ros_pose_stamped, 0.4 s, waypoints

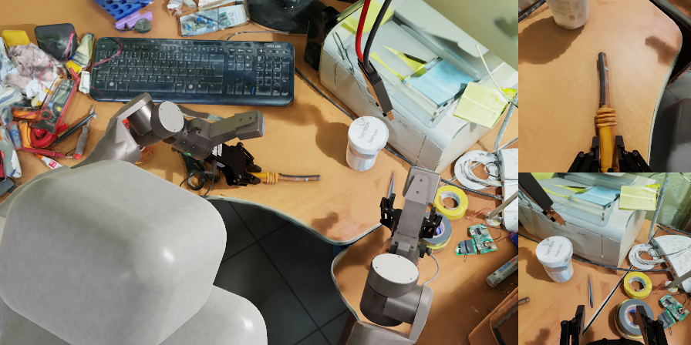R 455 -239 150, 84 2 -54, 4 -100 2, 63. L 480 70 5, 24 -63 -74, -93 -35 0, 19. Camera -113 -193 1168, 45 19 -87, 39 -92 0
right_pose: {position: {x: 0.4547, y: -0.2390, z: 0.1501}, orientation: {x: -0.878, y: -0.020, z: -0.478, w: 0.001}}
right_gripper: {position: 0.0630}
left_pose: {position: {x: 0.4795, y: 0.0698, z: 0.0049}, orientation: {x: 0.767, y: -0.530, z: 0.298, w: 0.203}}
left_gripper: {position: 0.0189}

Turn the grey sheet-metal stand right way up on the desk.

right_pose: {position: {x: 0.3908, y: -0.2370, z: 0.1028}, orientation: {x: -0.857, y: 0.117, z: -0.496, w: -0.074}}
right_gripper: {position: 0.0623}
left_pose: {position: {x: 0.4858, y: 0.0856, z: 0.0418}, orientation: {x: 0.766, y: -0.533, z: 0.293, w: 0.206}}
left_gripper: {position: 0.0065}
